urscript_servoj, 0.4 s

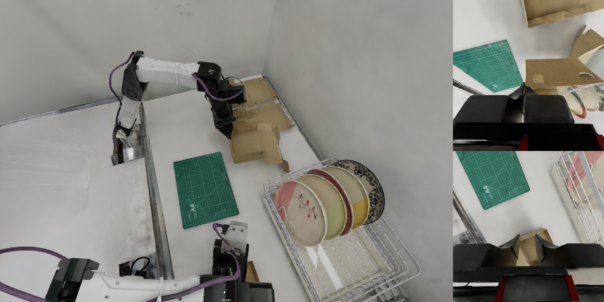R joints -20 85 67 -66 -43 -82, 286 -312 157, 30 61 -73, 90 -44 0, 35. L joints -24 120 118 -74 -3 -103, 411 91 172, 21 -4 -98, 96 -19 21, 2. Camera 253 -375 825, 16 51 -84, 95 -30 0
servoj([-0.3414, 1.4893, 1.1702, -1.1508, -0.7478, -1.4232]) # right
rq_move(154) # right
servoj([-0.4260, 2.1006, 2.0516, -1.2990, -0.0464, -1.7992]) # left
rq_move(250) # left

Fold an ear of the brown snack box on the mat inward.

rq_move(152) # right
servoj([-0.3970, 1.8871, 1.7671, -1.2004, -0.0190, -1.6674]) # left
rq_move(255) # left
